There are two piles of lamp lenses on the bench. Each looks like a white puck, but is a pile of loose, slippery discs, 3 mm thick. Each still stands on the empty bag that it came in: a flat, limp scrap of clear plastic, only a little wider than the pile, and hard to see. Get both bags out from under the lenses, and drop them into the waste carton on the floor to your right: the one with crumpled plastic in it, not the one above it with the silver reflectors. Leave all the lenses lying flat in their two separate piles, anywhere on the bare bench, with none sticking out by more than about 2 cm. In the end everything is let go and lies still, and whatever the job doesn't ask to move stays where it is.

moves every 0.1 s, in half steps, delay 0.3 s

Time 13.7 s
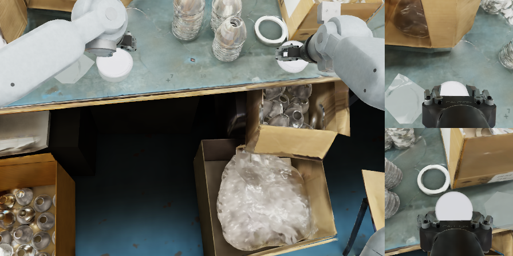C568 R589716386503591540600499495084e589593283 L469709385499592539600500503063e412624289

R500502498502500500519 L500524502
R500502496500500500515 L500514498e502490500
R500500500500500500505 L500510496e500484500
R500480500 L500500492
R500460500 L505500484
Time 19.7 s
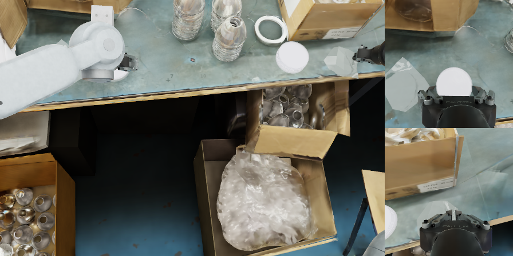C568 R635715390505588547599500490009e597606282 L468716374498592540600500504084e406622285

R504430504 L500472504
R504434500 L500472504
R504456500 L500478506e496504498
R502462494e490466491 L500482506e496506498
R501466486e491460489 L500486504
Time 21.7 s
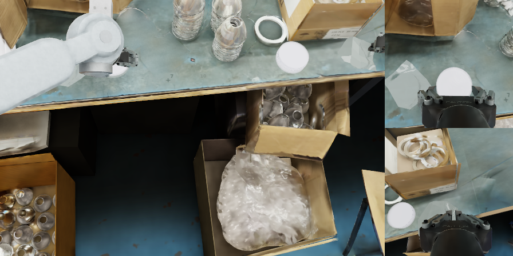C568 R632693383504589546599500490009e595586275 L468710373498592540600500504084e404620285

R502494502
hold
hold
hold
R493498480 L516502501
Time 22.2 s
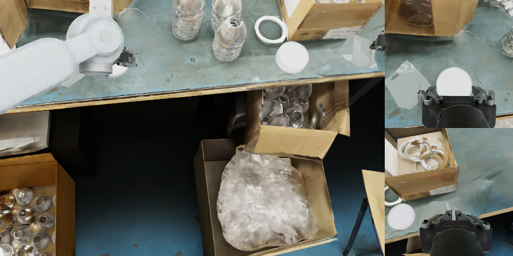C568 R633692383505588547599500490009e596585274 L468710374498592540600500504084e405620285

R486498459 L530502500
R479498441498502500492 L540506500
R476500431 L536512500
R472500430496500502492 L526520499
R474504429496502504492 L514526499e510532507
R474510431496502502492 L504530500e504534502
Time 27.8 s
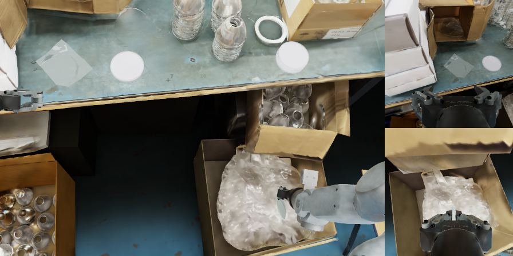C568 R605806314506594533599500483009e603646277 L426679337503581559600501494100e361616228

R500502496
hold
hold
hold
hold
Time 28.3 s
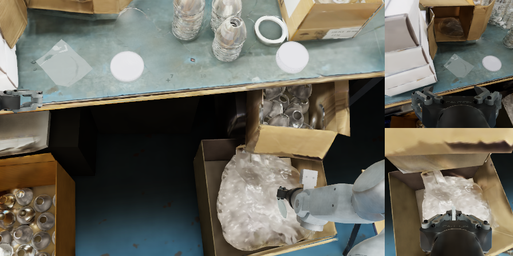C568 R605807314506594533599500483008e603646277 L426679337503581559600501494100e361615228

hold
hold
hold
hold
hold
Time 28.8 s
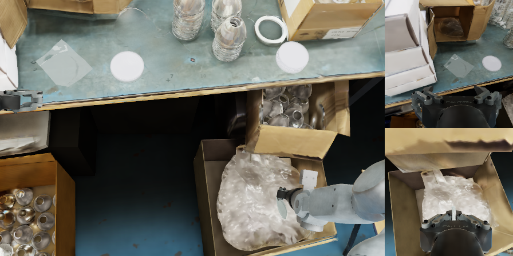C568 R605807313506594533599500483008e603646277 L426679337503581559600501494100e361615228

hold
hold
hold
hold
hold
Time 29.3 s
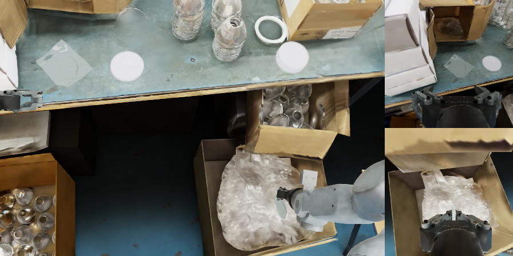C568 R605807313506594533599500483008e603646277 L426679337503581559600501494100e361615228

hold
hold
hold
hold
hold
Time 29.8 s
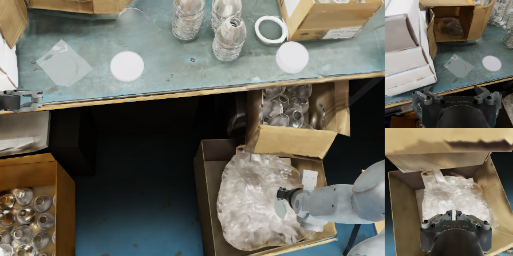C568 R605807313506594533599500483008e603646277 L426679337503581559600501494100e361615228

hold
hold
hold
hold
hold
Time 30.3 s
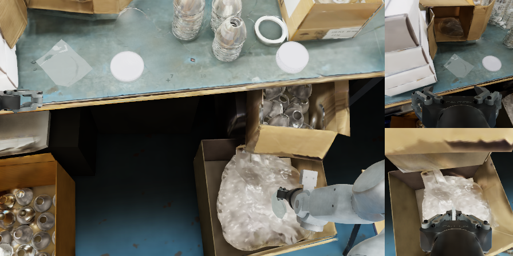C568 R605807313506594533599500483008e603646277 L426679337503581559600501494100e361615228

hold
hold
hold
hold
hold
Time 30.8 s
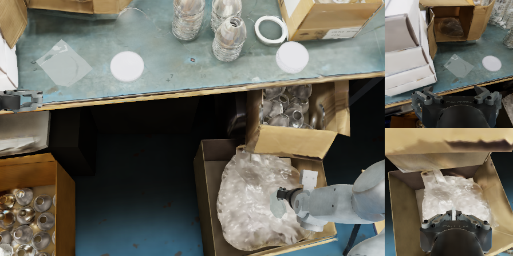C568 R605807313506594533599500483008e603646277 L426679337503581559600501494100e361615228

hold
hold
hold
hold
hold
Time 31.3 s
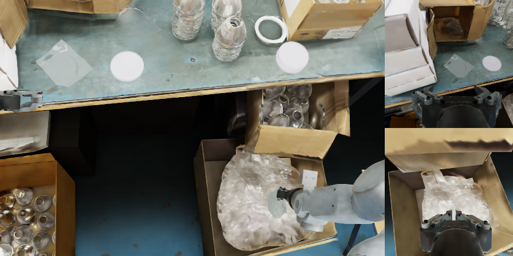C568 R605807313506594533599500483008e603646277 L426679337503581559600501494100e361615228

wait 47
R500498500500502500533
R500496500500502500533
R498480502500500500526
R496462504500500500509
R486450503
R474448501500498500500
R444438499502494502505
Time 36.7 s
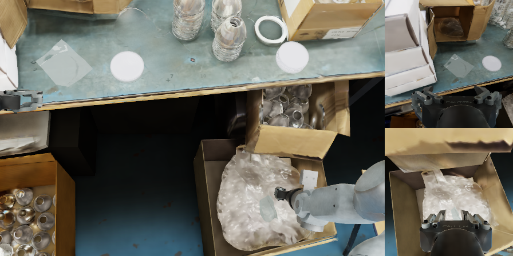C568 R605805313506594532599499483038e603644277 L426679337503581559600501494100e361615228

R424426496502492500505
R410420493502492502507
R404418495502490502505
R408418493502490500507
R406416493502490500505e498440498
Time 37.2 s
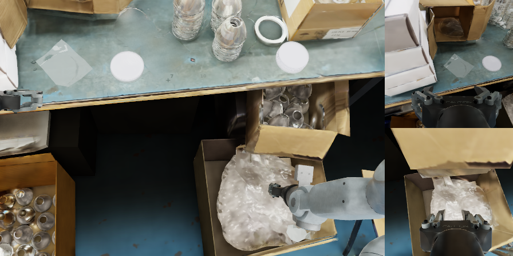C568 R594790313505594534599499487043e605630279 L426679337503581559600501494100e361615228

R406418495502490502507e498444496
R402418501504490504505
R403416509504490502506
R403418513504490500500
R403420521504488502500
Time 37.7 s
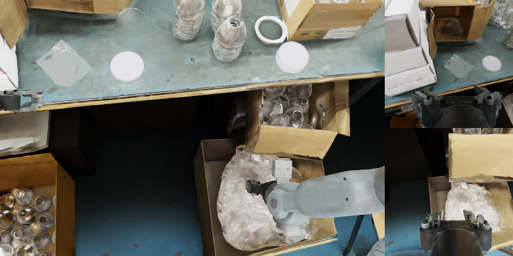C568 R572770312503593536600499495052e603615280 L426679337503581559600501494100e361615228

R403420525506486502500e486460499
R408422533508488502500e486464499
R404424535508488504500
R408426541506486502500
R410426543506486500500
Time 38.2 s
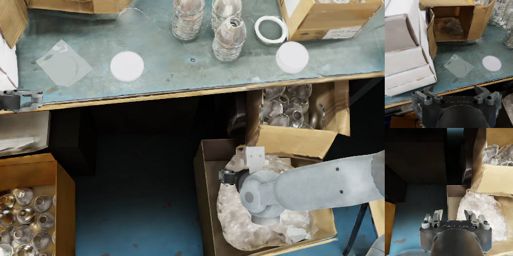C568 R550750316499592540600499505057e596603282 L426679337503581559600501494100e361615228

R409424547508488500500
R409424547508488502500e482478503
R411424547510488503500e486486501
R411426547510488503500
R410426545508486502500
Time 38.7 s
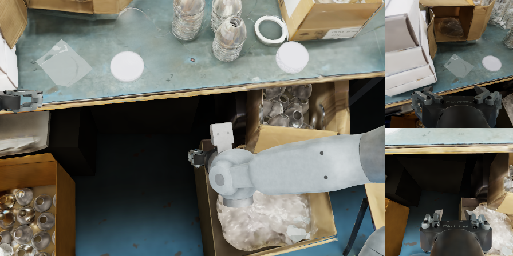C568 R527733325493590544599500516057e588594284 L426679337503581559600501494100e361615228

R411424549508488502500
R415426550508490502500e480494507
R417428548508488500500e484504509
R428444538506490502500
R438456533506492502500
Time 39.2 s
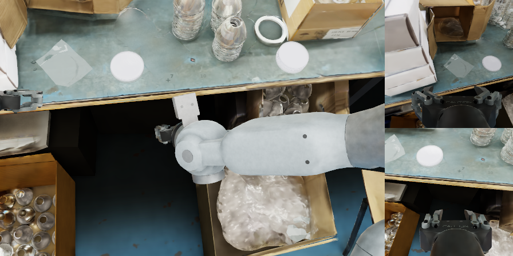C568 R505715336487587548596500526057e581589285 L426679337503581559600501494100e361615228

R444466533504494500500
R440468535504494500500e479520517
R440472539506492502500e487532519
R440484537506490504500
R440490539506490504500
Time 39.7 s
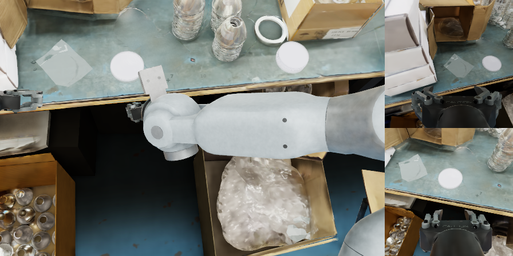C568 R489703345482584551594499534057e575589287 L426679337503581559600501494100e361615228

R440494539506490504500
R442500541504490502500e473538521
R444504541504490502500e475544521
R442506543504492504500
R444506539504490502500
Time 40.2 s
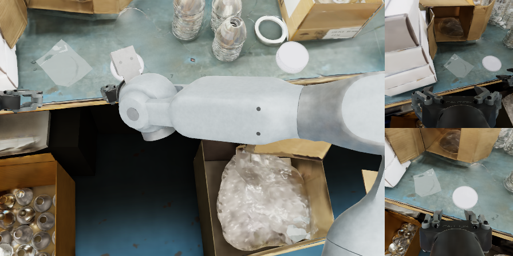C568 R473700355475581553590500543057e568595292 L426679337503581559600501494100e361615228

R467502526504494502500
R475502523504496502500e491532510
R469502522e491538512
R469504520502496502500
R475500519
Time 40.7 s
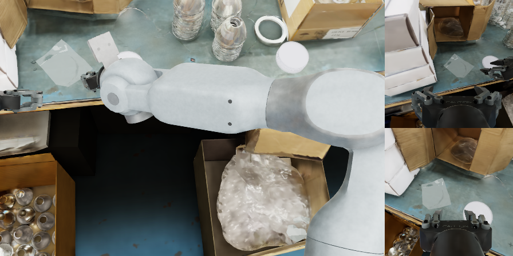C568 R461701363469578554587499550057e561602295 L426679337503581559600501494100e361615228

R483502515500498500500
R483502511500498500500e496528506
R485502511502496502500e502532506
R486504507
R489502509
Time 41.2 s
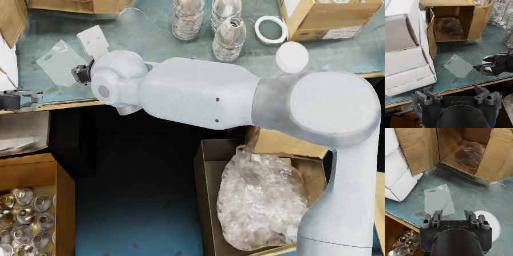C568 R455702368467577554585499553057e558607297 L426679337503581559600501494100e361615228

R486498507500498500500
R488500507e498520504
R494500506e502520502
hold
hold
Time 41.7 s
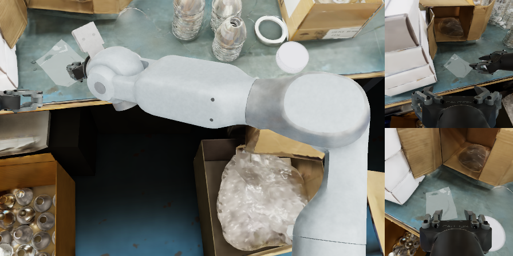C568 R452702370465577554584499554057e557611298 L426679337503581559600501494101e361615228

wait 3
R491508512
R481516521
R472526531
R472530537
R474532541e460542504
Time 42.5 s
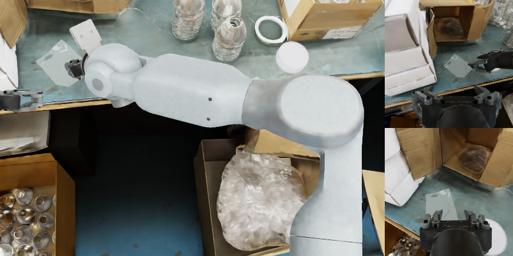C568 R450703372465577554584500554057e556615299 L426679337503581559600501494101e361615228

R474530541e458544502
R479530527
R489528515
R498530506
R500532502
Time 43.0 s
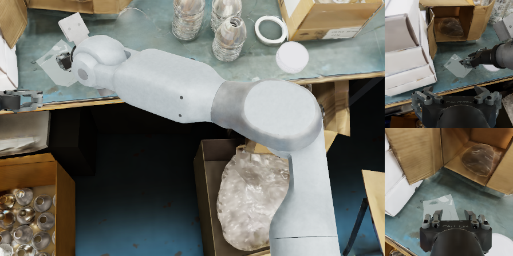C568 R443710380465577554584499555057e546623299 L426679337503581559600501494101e361615228

R498520500502500500460
R498508500502500500460
R502508496500498500460
R502508496498498500472
R502510492498500498483
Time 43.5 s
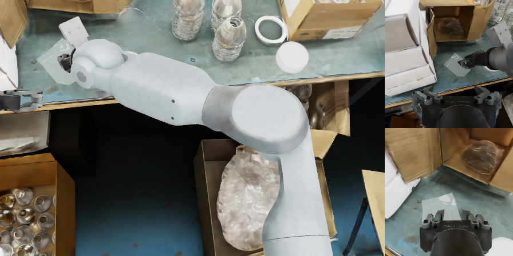C568 R442715382465576555584500554038e543626299 L426679337503581559600501494101e361615228

R499510490498500498492
R498510492498498498492
R498510492498498500492
R500488492
R500466492
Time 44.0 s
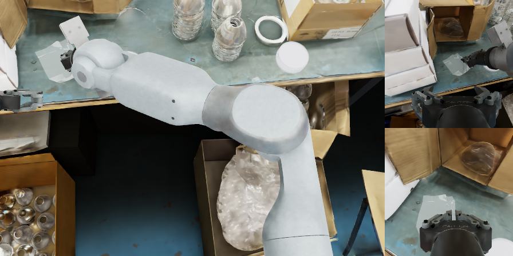C568 R442714383465575556584499554009e543626299 L426679337503581559600501494101e361615228

R502426492
R504392496e530452500
R521384479504506502492e550448497
R534400454502510502492
R539414434502510502492
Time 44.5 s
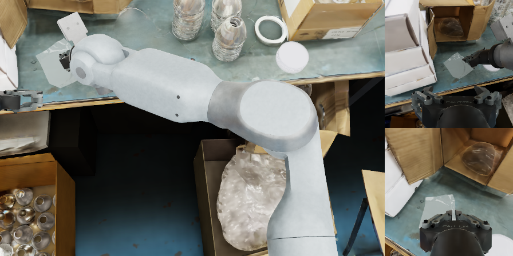C568 R443707380466577553584500554009e546622299 L426679337503581559600501494101e361615228

R544418430502510502492
R548422428502510502492
R548422430502510502492
R548422428502510502492
R548422430504510502492
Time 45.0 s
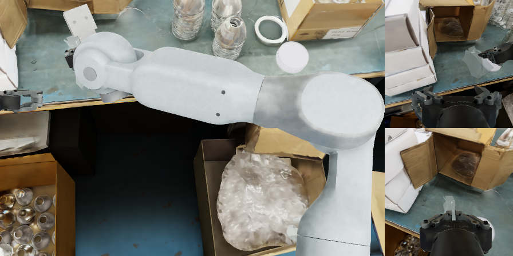C568 R455687367472577557589499545009e561610297 L426679337503581559600501494101e361615228

R548422432504510502492
R548424430502510500492
R535436448502508500492
R524448463504506502492
R513470483
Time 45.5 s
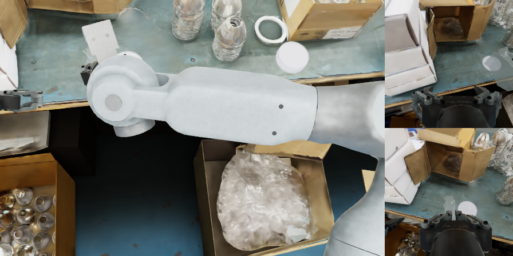C568 R470671349478578559594499535009e575601292 L426679337503581559600501494101e361615228

R502482496
R498490502
R498490504
R498490504
R500492504
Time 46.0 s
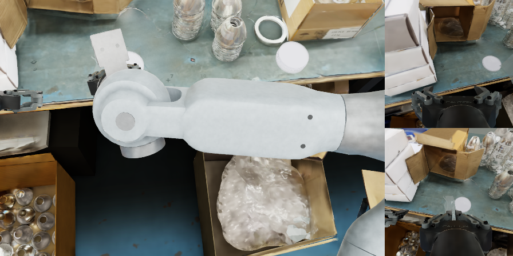C568 R474664342480577560595499532009e579596289 L426679337503581559600501494101e361615228

R500494502
R500496502
hold
hold
R514504509e508500496
R555518527500506496492e531502488
